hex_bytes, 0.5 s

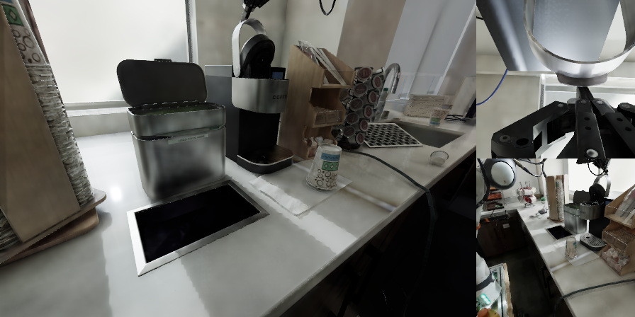R 19 -152 711, -37 76 54, -82 0 -57, 0. Camera 313, 1 42 91, 100 -3 0

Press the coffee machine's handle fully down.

B4F7FB6AC7F47F47FCFFF
